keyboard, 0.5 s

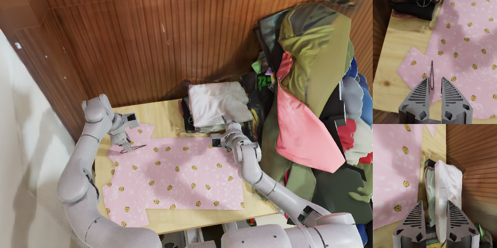R 163 1199 725, -10 67 73, -9 -74 66, 76. L -254 1235 645, 17 98 5, 32 0 -95, 40. Camera 1303, 0 85 52, 100 1 0

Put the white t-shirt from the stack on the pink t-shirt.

R> f1 L> a1 f16 w6
